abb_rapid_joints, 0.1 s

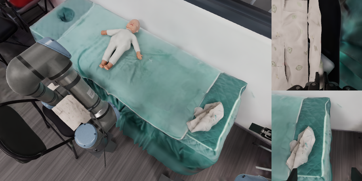R joints -71 -54 -113 -77 82 15, 375 -349 402, 45 1 -89, 3 -100 0, 87. L joints -10 -125 -131 -14 90 0, 201 709 -133, 0 0 -100, 99 -16 0, 9. Camera 45 32 1004, 34 21 -92, 52 -86 0
T_ROB_R: MoveAbsJ [-71.0,-54.1,-112.9,-77.4,82.3,15.4], vmax, fine, tool0;
T_ROB_R: g_MoveTo 87.5;
T_ROB_L: MoveAbsJ [-9.5,-124.5,-131.4,-14.1,90.2,-0.2], vmax, fine, tool0;
T_ROB_L: g_MoveTo 9.1;

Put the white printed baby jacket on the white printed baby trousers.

T_ROB_L: g_MoveTo 39.9;
